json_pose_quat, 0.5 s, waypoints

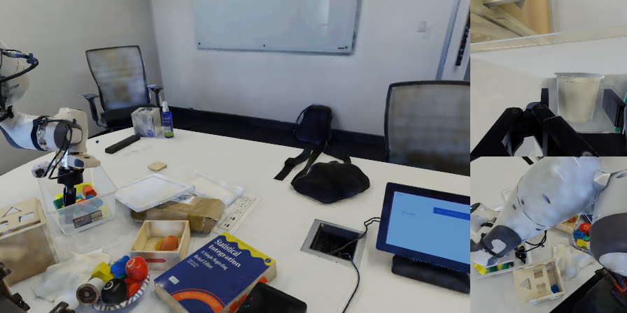R 504 327 31, -39 -7 -92, 51 82 -28, 60. Camera 38 -536 631, 79 43 -44, 46 -89 -3
{"arm": {"position": [0.504, 0.327, 0.031], "rotation": [0.178, -0.288, -0.936, 0.093], "gripper": 0.060}}

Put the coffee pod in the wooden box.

{"arm": {"position": [0.501, 0.328, 0.023], "rotation": [0.174, -0.284, -0.939, 0.090]}}
